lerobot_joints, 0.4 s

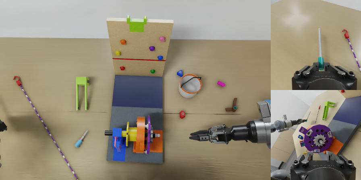R joints 27 12 -93 94 92 -22 -59, 354 -195 153, 2 93 -37, 52 -32 -79, 35. L joints 13 1 54 -111 -113 -6 -44, 436 545 61, 58 38 -72, 55 -84 0, 15. Camera 152 1 913, 45 0 -90, 0 -100 0
{"right_j1.pos": 26.7, "right_j2.pos": 12.5, "right_j3.pos": -93.0, "right_j4.pos": 93.5, "right_j5.pos": 92.0, "right_j6.pos": -21.9, "right_j7.pos": -59.5, "right_grip.pos": 34, "left_j1.pos": 12.8, "left_j2.pos": 0.5, "left_j3.pos": 53.7, "left_j4.pos": -110.6, "left_j5.pos": -113.2, "left_j6.pos": -5.6, "left_j7.pos": -44.1, "left_grip.pos": 14}

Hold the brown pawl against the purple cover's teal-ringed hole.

{"right_j1.pos": 26.7, "right_j2.pos": 12.5, "right_j3.pos": -93.0, "right_j4.pos": 93.5, "right_j5.pos": 92.0, "right_j6.pos": -21.9, "right_j7.pos": -59.5, "right_grip.pos": 35, "left_j1.pos": 13.2, "left_j2.pos": 3.3, "left_j3.pos": 54.2, "left_j4.pos": -112.5, "left_j5.pos": -109.7, "left_j6.pos": -3.3, "left_j7.pos": -38.4, "left_grip.pos": 0}
